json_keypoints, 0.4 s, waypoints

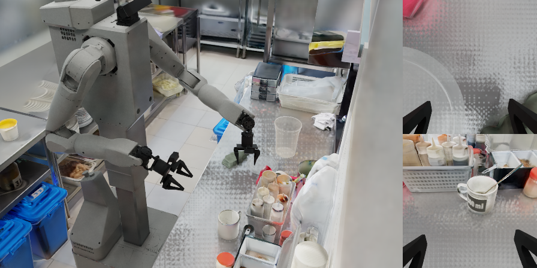R 447 -247 181, 93 0 -36, 0 -100 0, 89. L 600 158 26, 11 -32 -94, -94 -35 1, 80. Camera 978 -1419 1302, -30 77 -56, 93 37 0
{"right": {"points": [335.3, -246.0, 224.4, 447.4, -191.8, 180.8, 446.8, -301.2, 180.8]}, "left": {"points": [587.2, 197.0, 139.3, 553.3, 140.7, 27.1, 647.2, 176.0, 25.8]}}

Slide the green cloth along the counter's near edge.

{"right": {"points": [334.4, -245.9, 222.4, 446.4, -191.8, 178.8, 445.9, -301.1, 178.8]}, "left": {"points": [596.7, 216.0, 193.6, 541.1, 176.1, 80.9, 650.7, 173.9, 80.9]}}
